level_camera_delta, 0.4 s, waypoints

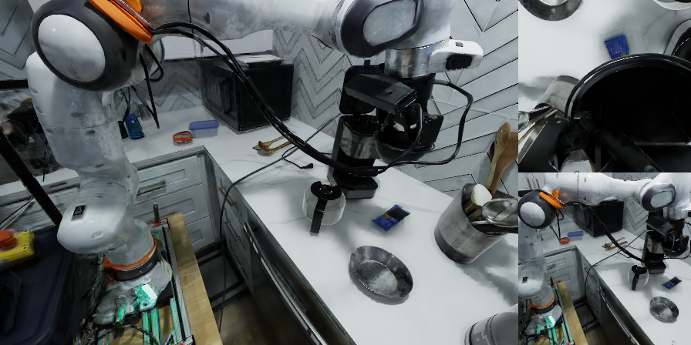R 318 239 434, 25 97 5, -25 1 97, 70. Camera 519, -1 57 82, 100 2 0

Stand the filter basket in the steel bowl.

R479549450501519499518
